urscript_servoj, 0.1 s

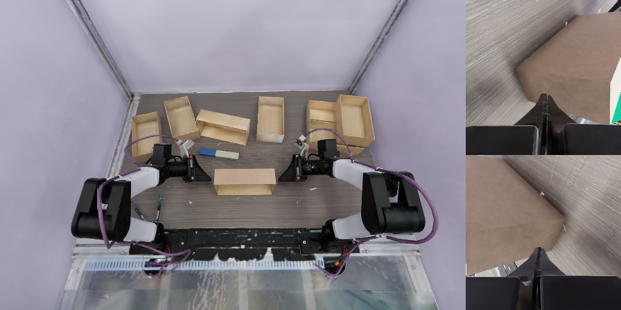R joints 1 85 34 -14 -56 4, 230 -155 61, 21 84 -50, 29 -54 -79, 0. L joints -6 83 30 -1 55 -19, 234 132 67, 24 -85 -47, -24 -52 82, 0. Camera -113 16 856, 49 2 -87, 0 -100 -3
servoj([0.0151, 1.4787, 0.5851, -0.2513, -0.9857, 0.0708]) # right
rq_move(255) # right
servoj([-0.1073, 1.4541, 0.5205, -0.0140, 0.9587, -0.3321]) # left
rq_move(255) # left

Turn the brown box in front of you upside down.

servoj([0.0221, 1.4770, 0.5832, -0.2057, -1.0414, 0.0812]) # right
servoj([-0.1100, 1.4589, 0.5120, 0.0109, 0.9750, -0.3225]) # left
